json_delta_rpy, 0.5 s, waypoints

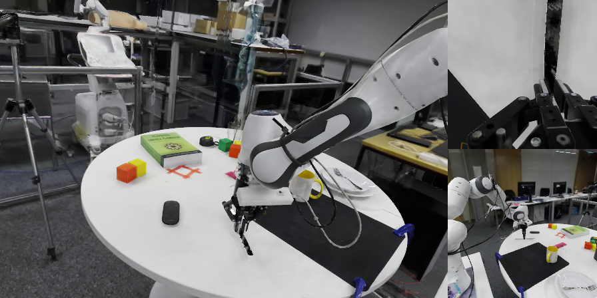R 595 296 31, 2 1 -100, 46 89 1, 13. Camera 161 846 547, 65 -66 -38, -66 -74 13

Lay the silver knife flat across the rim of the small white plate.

{"arm": {"position": {"x": -9.0, "y": -3.6, "z": 33.2}, "rotation": {"roll": -0.5, "pitch": 1.1, "yaw": -0.3}, "grip": 0.00}}
